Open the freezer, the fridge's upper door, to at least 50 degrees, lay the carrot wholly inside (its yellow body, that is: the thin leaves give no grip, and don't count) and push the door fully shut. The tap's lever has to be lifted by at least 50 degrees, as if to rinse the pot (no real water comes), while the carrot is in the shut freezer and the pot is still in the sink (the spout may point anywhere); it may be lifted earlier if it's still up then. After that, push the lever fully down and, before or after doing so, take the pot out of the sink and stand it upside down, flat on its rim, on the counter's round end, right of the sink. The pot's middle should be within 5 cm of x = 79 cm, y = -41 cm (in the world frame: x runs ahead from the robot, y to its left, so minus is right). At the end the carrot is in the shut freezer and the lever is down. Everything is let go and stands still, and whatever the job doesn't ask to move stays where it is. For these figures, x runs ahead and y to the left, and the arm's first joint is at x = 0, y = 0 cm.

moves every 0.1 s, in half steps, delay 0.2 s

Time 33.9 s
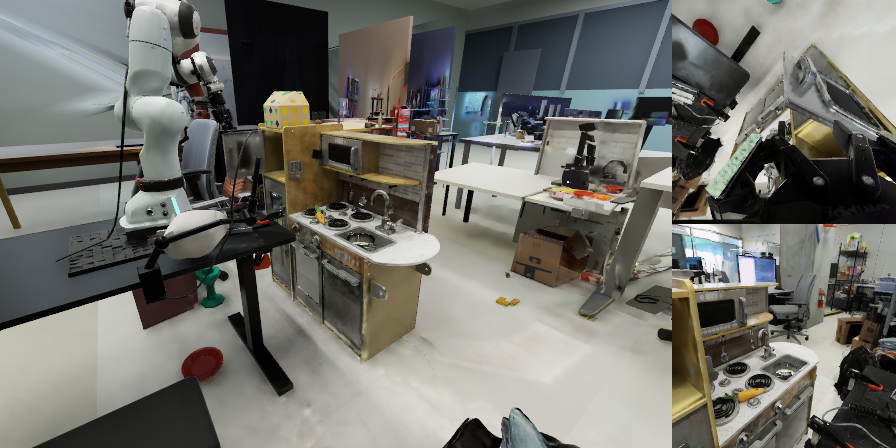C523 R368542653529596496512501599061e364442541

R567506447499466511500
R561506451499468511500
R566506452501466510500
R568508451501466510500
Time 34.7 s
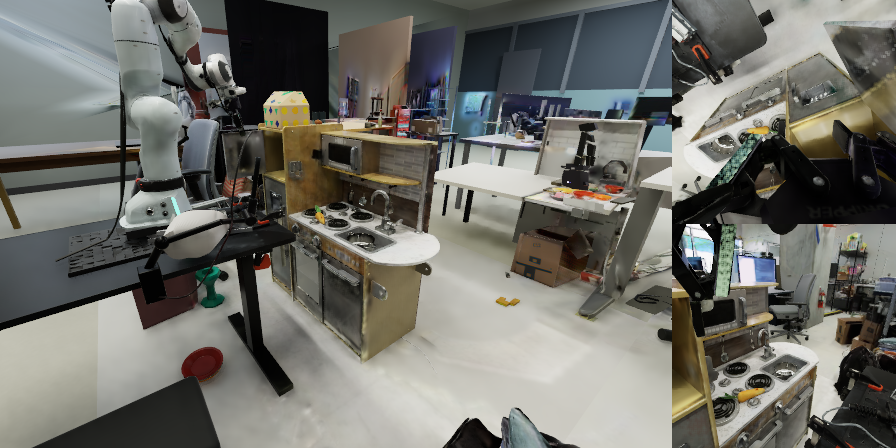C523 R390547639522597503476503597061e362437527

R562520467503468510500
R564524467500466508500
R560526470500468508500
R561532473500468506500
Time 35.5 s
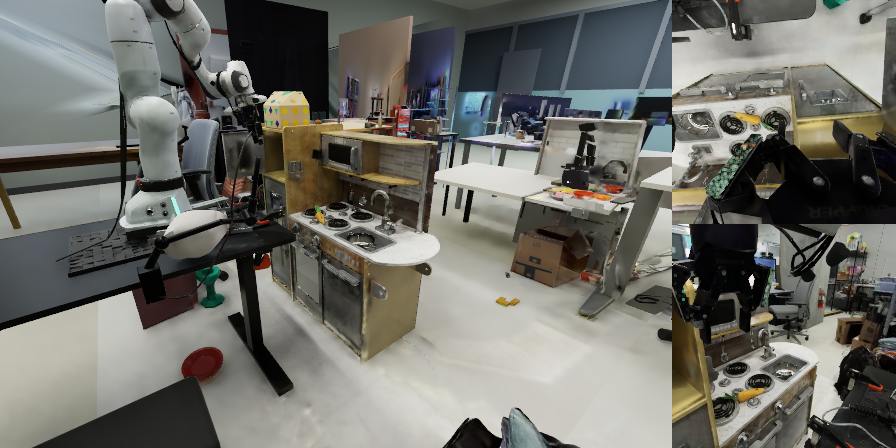C523 R411556627516598509443502582061e364436523

R566564491500466508500
R566568493500466508500
R569568494500466508500
R569568496500468506500
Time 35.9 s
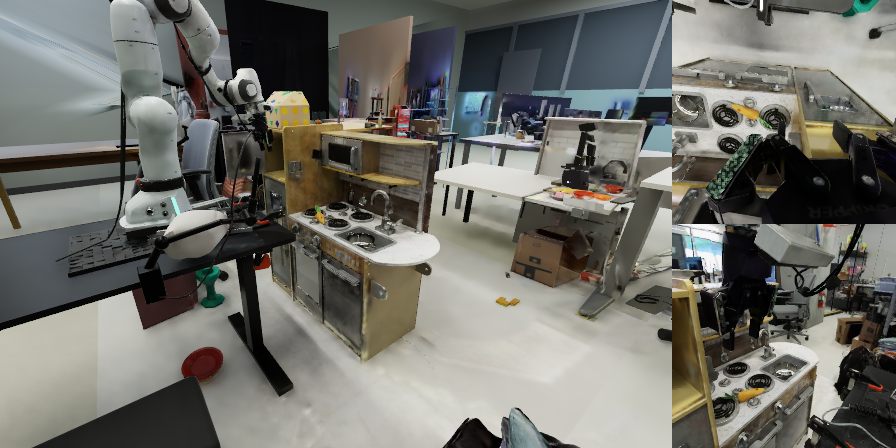C523 R420564622514598510428503570061e369437525

R569570496500468506500
R572570498502466506500
R573568501502466506500
R578570504502466506500
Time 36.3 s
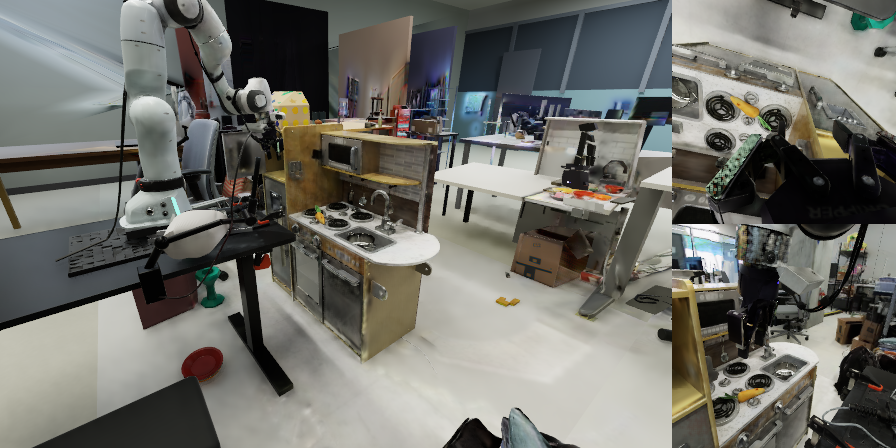C523 R430573617511599511417503555061e376440528

R581572508500466506500
R578572513500468506500
R579576516502466506500
R579580518503466503500
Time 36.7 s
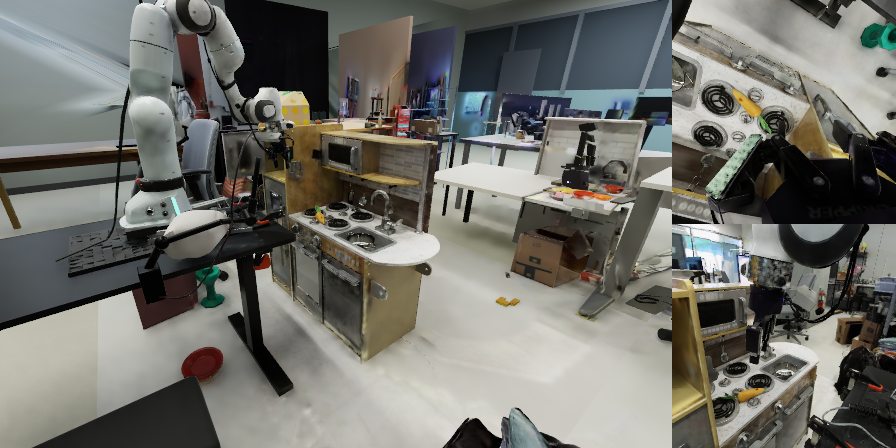C523 R439582613508599512408503539061e385443531

R576578521503466503500e586564535
R576580523506468498500e585568533
R577584527511468495500
R579586525513470493500
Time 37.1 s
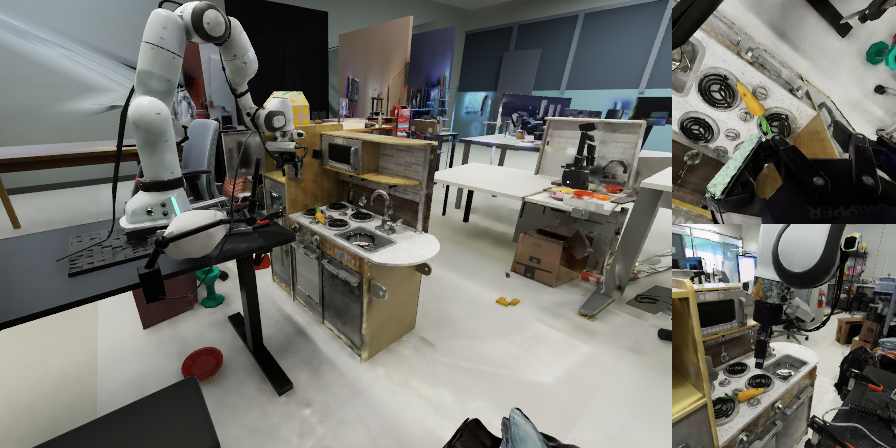C523 R449592611505599514402502522061e396449534

R581590524514470490500
R581594526514470490500
R578592529514470490500
R577594533514470490500
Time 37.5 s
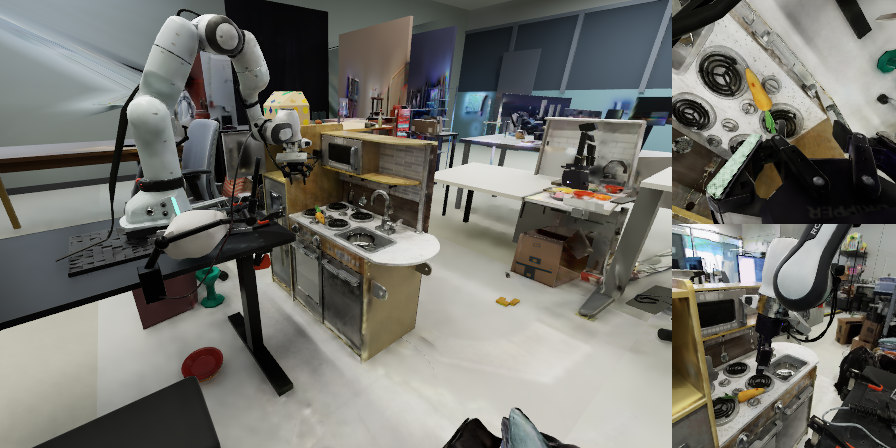C523 R457602611507598520400506506061e406457535

R576594536516470490500
R572590537516472490500
R559574534513480493500
R552566532511484495500
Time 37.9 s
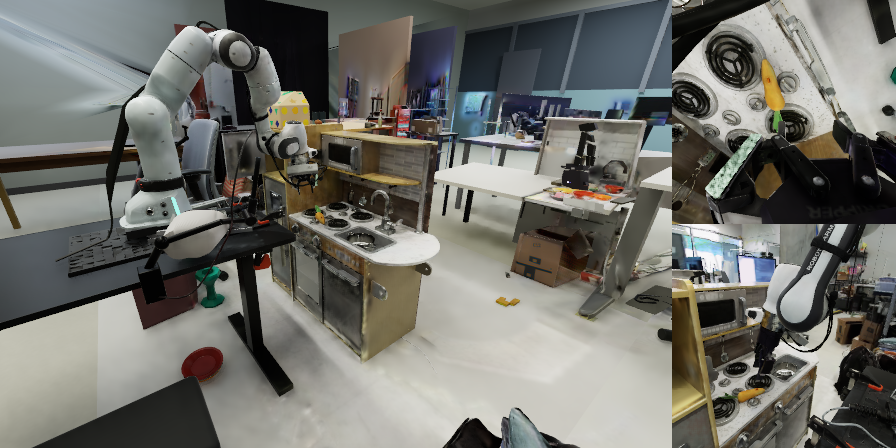C523 R466612612509596527401512490061e416468535

R546558533509486496500
R544552532509486496500
R540548527507488496500
R537544523507490496500
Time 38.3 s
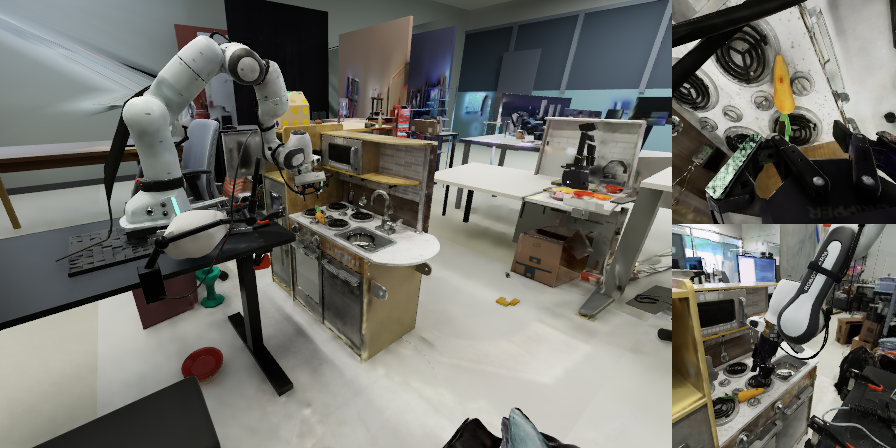C523 R471620614509594533403516481061e423477534

R534540520505492497500
R530538521506494498500
R528536520506494498500
R528536520506494498500
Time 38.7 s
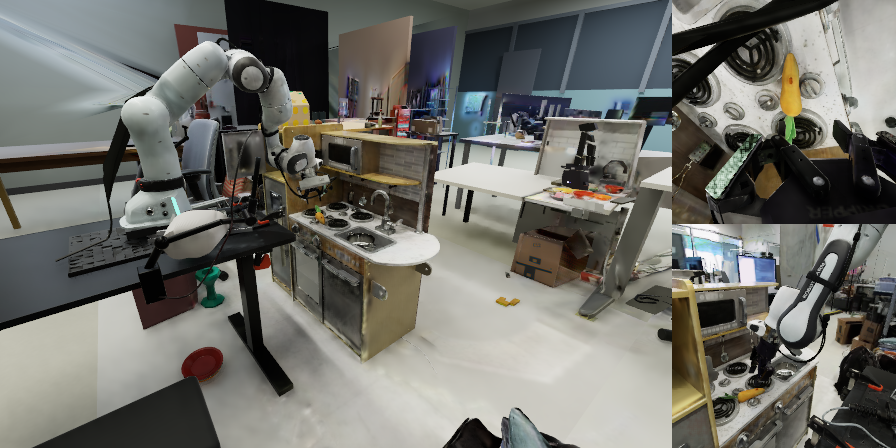C523 R475624615510593535405519476061e426482532

R527534518506496498500
R525530516
R521526515
R516522514
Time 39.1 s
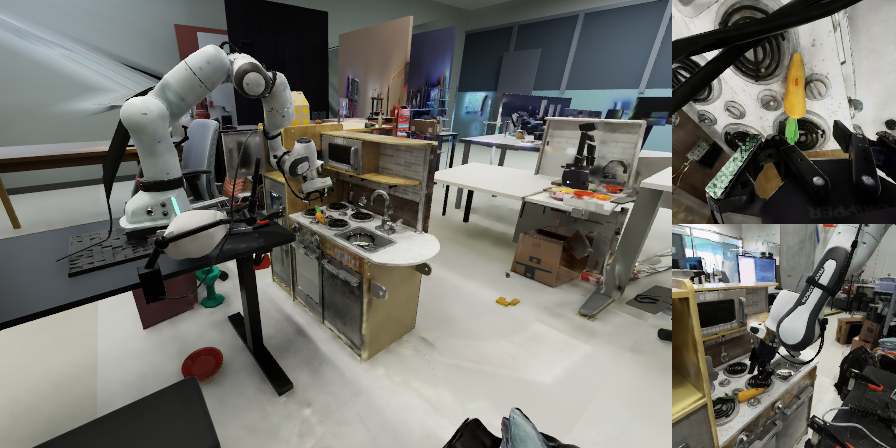C523 R476626616509592537406520473061e428485531

R514520513
R514520513
R513518509
R508516506
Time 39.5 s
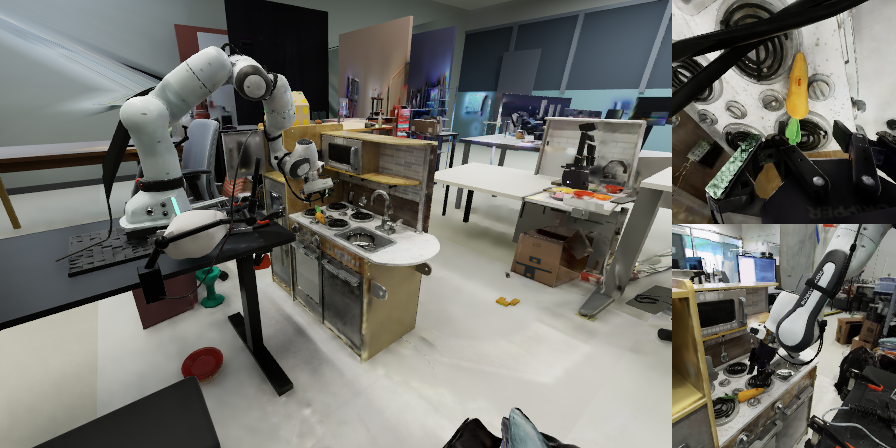C523 R477627617510592538406521473061e429487531

R505510503
hold
hold
R498494499
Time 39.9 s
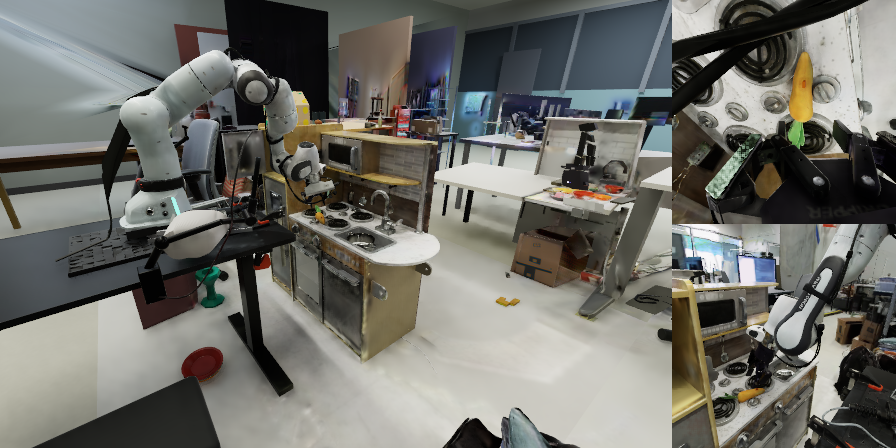C523 R479629618510592539406521474061e430490531

R497496497
R497496497
R497496495
R497496495
R497496495
R497496495
R497496495
R502524506499510504500
R504548515498520509500
R507560519501524510500
R512572528501526510500
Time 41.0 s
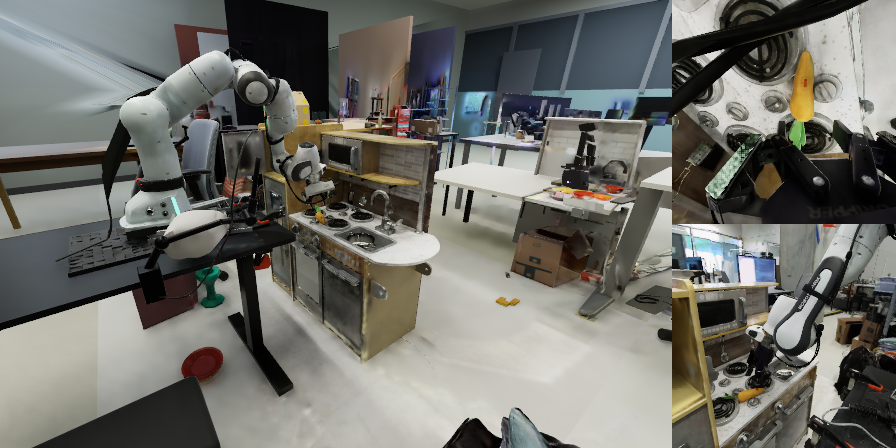C523 R479630618509592539405520475061e430491532

R514574529500524508500
R518570528500522506500
R517562526502518506500
R518548522501514504500
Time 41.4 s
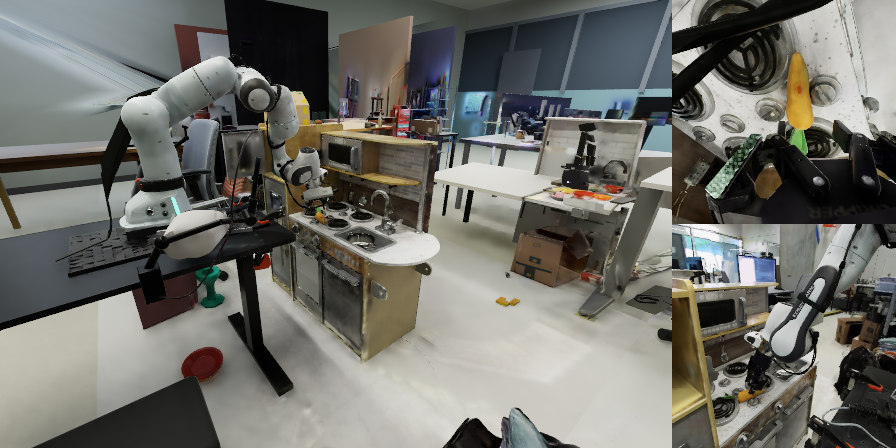C523 R478636620508592538403515484061e431496534

R517540518501512502500
R515536517501510502500
R511536518498508501500
R509538518498506501500
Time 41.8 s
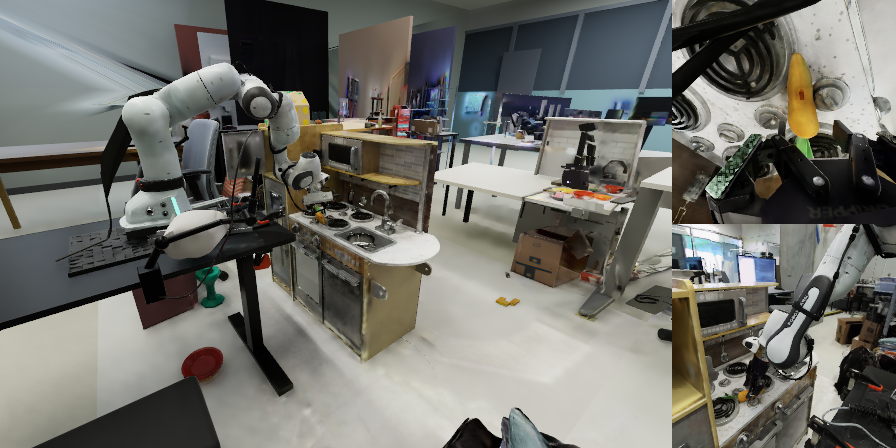C523 R479641622508592539402514488061e431501536

R509538518498506501500
R510538516498506501500
R511532511498508501500
R511528510498508501500
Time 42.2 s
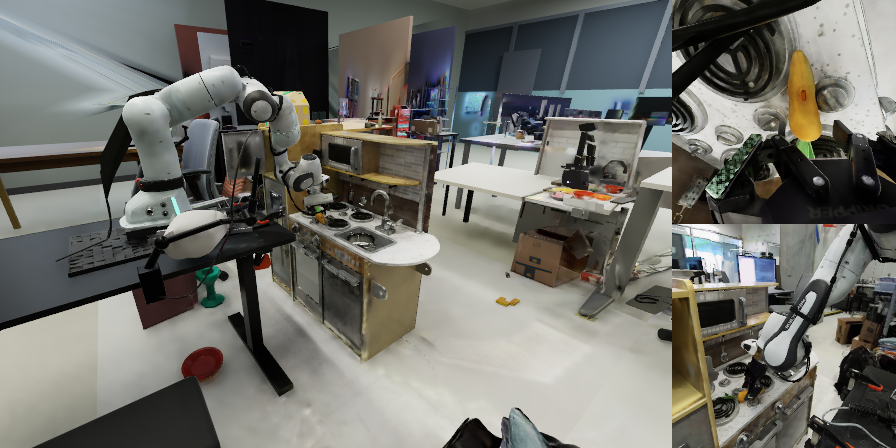C523 R480644623508592539402514488061e431504537

R508522508498506501500
R508520506498506501500
R508520506498506501500
R506520507500506500500
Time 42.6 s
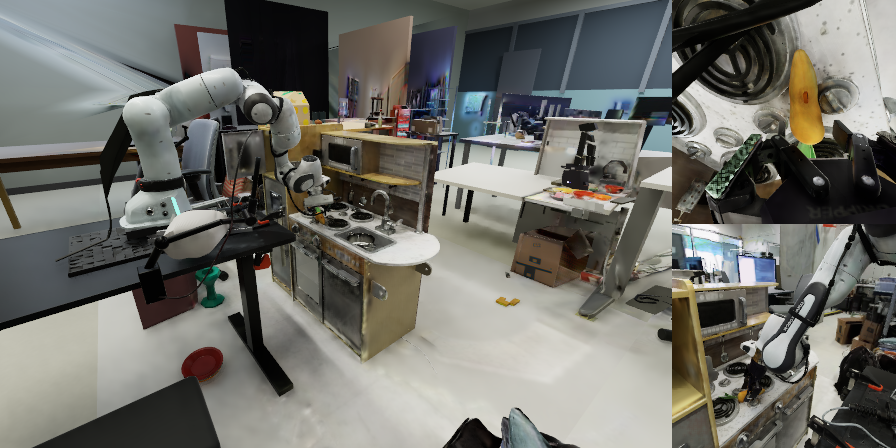C523 R480645624508592539402513488061e431505538

R506518507
R503514505
R503506503
hold
